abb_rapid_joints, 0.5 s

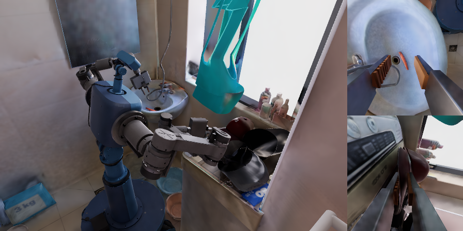R joints -9 73 -113 -16 118 -7, 443 -272 916, 90 -39 -18, 23 8 97, 9. L joints -33 16 -110 -99 85 57, 401 410 880, 25 -18 -95, -96 7 -27, 33. Camera -282 -866 1640, 49 66 -56, 80 -60 0
T_ROB_R: MoveAbsJ [-9.3,72.6,-112.9,-16.0,118.0,-6.6], vmax, fine, tool0;
T_ROB_R: g_MoveTo 9.2;
T_ROB_L: MoveAbsJ [-33.1,16.5,-110.2,-98.8,84.7,57.2], vmax, fine, tool0;
T_ROB_L: g_MoveTo 33.1;

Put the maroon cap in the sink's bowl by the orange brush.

T_ROB_R: MoveAbsJ [-14.8,73.2,-113.5,-30.4,118.9,-12.0], vmax, fine, tool0;
T_ROB_R: g_MoveTo 0.0;
T_ROB_L: g_MoveTo 32.7;
